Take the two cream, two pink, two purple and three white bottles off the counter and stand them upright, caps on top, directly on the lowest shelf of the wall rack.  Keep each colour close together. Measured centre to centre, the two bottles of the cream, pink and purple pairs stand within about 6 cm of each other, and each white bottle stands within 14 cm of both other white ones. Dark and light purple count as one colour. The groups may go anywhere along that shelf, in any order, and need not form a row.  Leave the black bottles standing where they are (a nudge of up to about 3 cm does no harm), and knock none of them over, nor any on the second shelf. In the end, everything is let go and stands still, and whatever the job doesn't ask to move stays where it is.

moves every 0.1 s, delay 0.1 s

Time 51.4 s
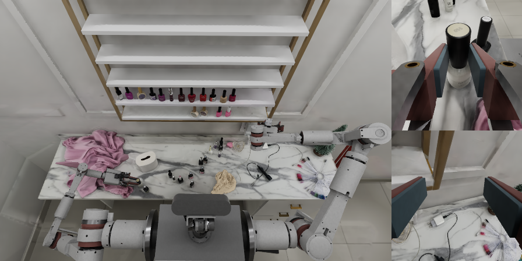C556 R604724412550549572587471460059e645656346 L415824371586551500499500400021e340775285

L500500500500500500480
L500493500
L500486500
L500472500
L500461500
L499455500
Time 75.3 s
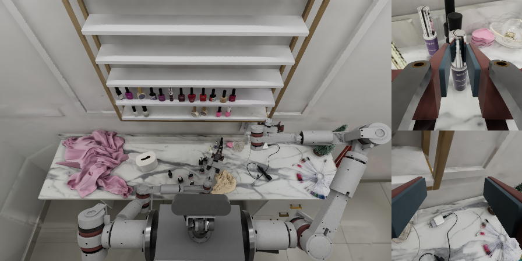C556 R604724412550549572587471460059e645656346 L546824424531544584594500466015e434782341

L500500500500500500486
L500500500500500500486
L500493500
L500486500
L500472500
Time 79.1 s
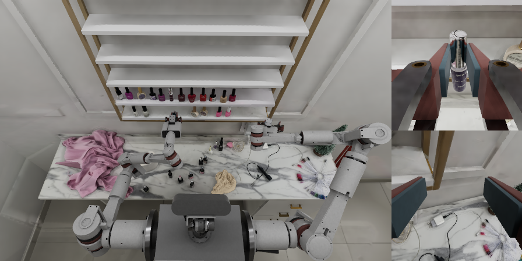C556 R604724412550549572587471460059e645656346 L476723425500544590600500500015e416747371

L501500506
L501500512
L500500514
L501500514
L501500514
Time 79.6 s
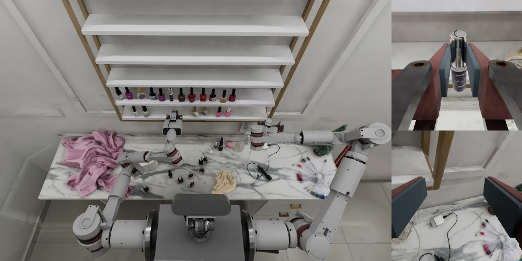C556 R604724412550549572587471460059e645656346 L478723430501544590600500499015e415747371

L500500510
L499501510
L500503512
L499505513e499506498
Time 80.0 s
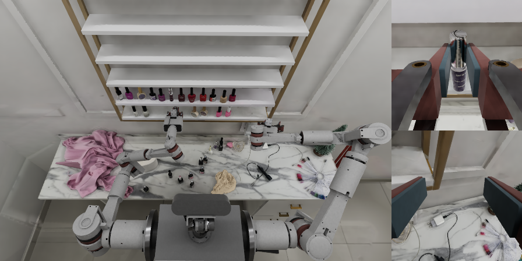C556 R604724412550549572587471460059e645656346 L478723435501544590600500499015e414747371

L499503509e501506498
L500505504
L500506502
L500505501
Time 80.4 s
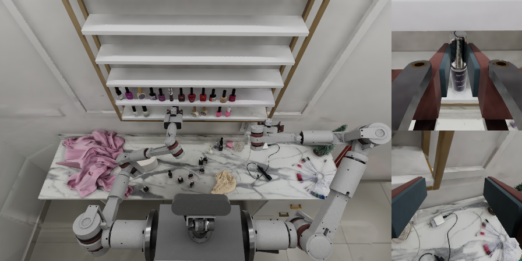C556 R604724412550549572587471460059e645656346 L478724438501544590600500499015e413748370

L499503500
L500502500500501500515
L500501500500500500515
L499500500499500500513
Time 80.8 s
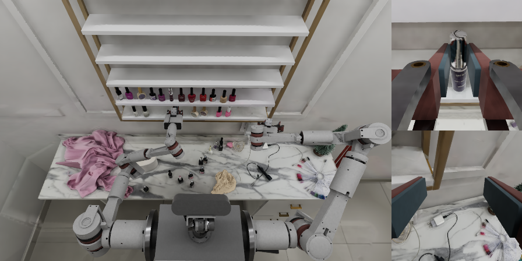C556 R604724412550549572587471460059e645656346 L478726438501544590600500499021e413749370

hold
hold
hold
hold
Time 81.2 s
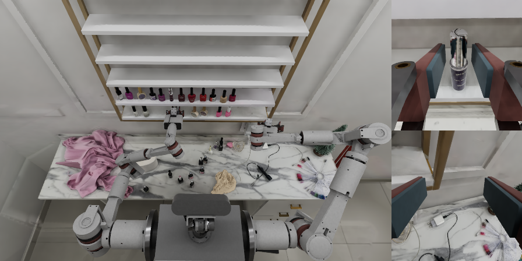C556 R604724412550549572587471460059e645656346 L478726438501544590600500499028e413749370

L500494490
L501488479
L504478468501503500532
L506473460501506500532
L516470461500513500522
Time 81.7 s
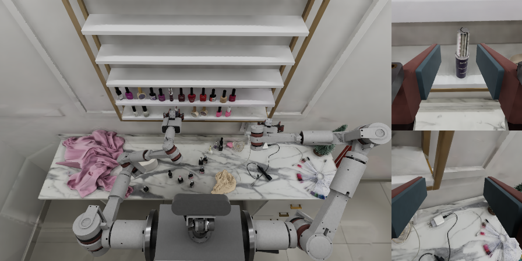C556 R604724412550549572587471460059e645656346 L477720428502544590600501497046e416746371

L526470463500518500505
L528470464501518499500
L528471463501519499500
L516482479500511499500
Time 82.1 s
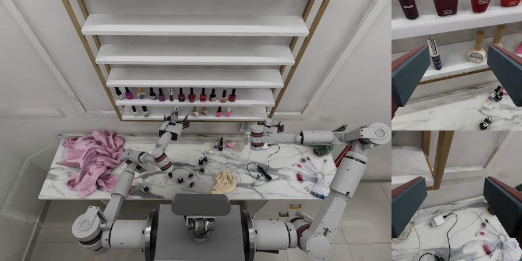C556 R604724412550549572587471460059e645656346 L487709412524545586596501473059e422741373

L504494495
hold
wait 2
L503506504499499500500e500503499
L513523514497496499500e501513495
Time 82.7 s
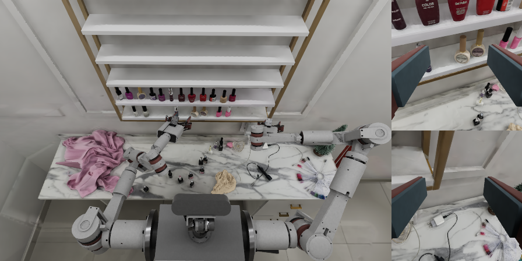C556 R604724412550549572587471460059e645656346 L490705409530544585594500467059e425740373

L526548526495492497500e502527489
L535575534493490497500e503539483
L539599536494490499500e503547477
L541617531496490501500e504551471
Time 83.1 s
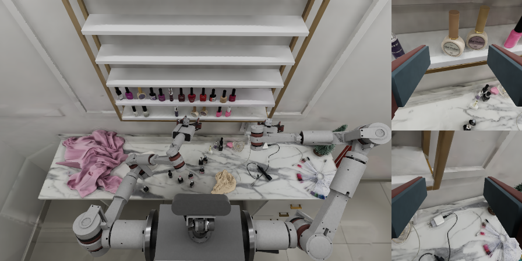C556 R604724412550549572587471460059e645656346 L502728420522548585597493478059e426751368

L540629519497493503500e505551466
L538633505499497504500e505549463
L534627490500500505500e504544463
L528611480500503505500e504536466
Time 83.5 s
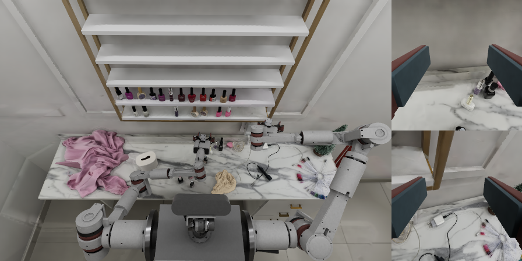C556 R604724412550549572587471460059e645656346 L520779427514550586599495486059e428771355

L521586477500504504500e503527472
L512552483500503503500e502516483
L504520493e500506493
L501503499
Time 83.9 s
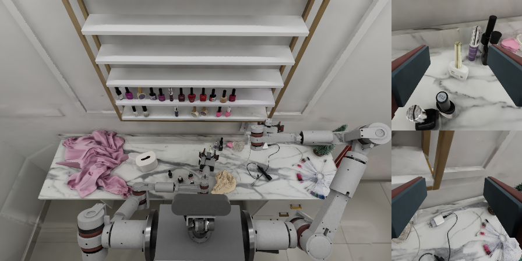C556 R604724412550549572587471460059e645656346 L528810419516551585598500482059e429781344

hold
hold
hold
L500504504500500499472
L501509508500500499472
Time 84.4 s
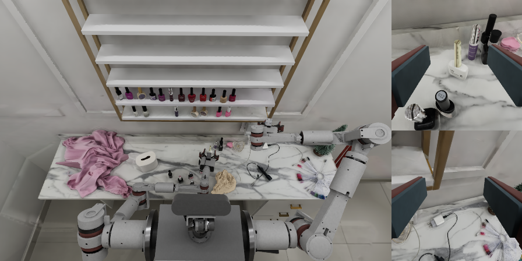C556 R604724412550549572587471460059e645656346 L528811419516550585598500481055e429781344

L501511510500500500481
L501510510
L501510509
L500506506
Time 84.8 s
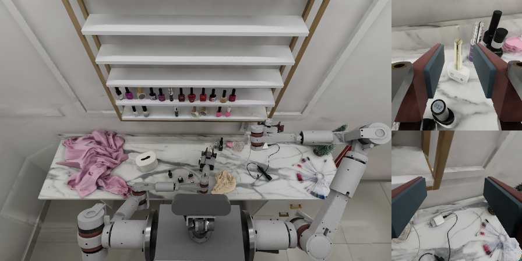C556 R604724412550549572587471460059e645656346 L528815423516550585598499482031e429781344

L500507506
L502510508
L502511509
L501510509e502495505
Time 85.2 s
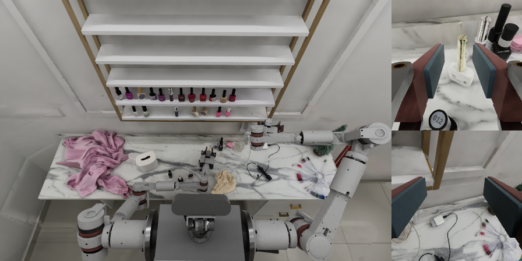C556 R604724412550549572587471460059e645656346 L528819427516550585598500482031e429781345

L501510509e502494506
L501506506
L500505504
L501505503
